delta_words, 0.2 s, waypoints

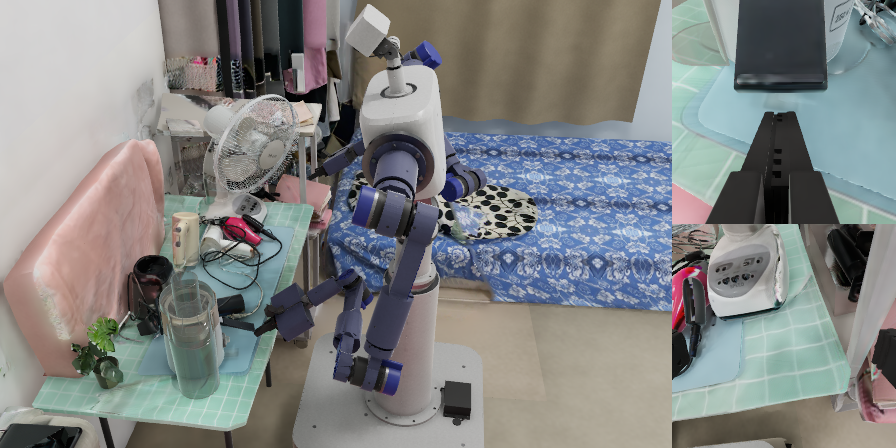R -69 1226 2095, -83 56 7, 24 23 94, 82. L -207 1328 1429, -84 50 -21, -24 0 97, 0. Base. Camera 1388, 0 56 83, 100 0 0

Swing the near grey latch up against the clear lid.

R right 0 tipaway 0 L up 40 tipaway 0 B500500500
